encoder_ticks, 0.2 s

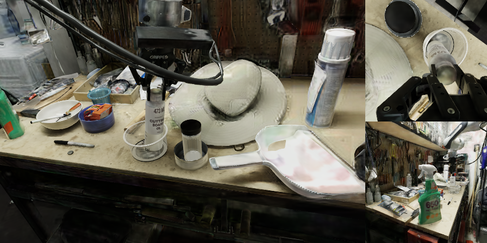R joints -28 23 -15 -92 10 105 -77, 481 -395 162, -9 16 -98, -50 84 18, 33. Camera -25 -627 449, 79 27 -56, 27 -96 -8
1724,2306,1880,1001,2161,3242,1167,33

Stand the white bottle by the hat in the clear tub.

1727,2306,1877,1002,2160,3236,1168,6
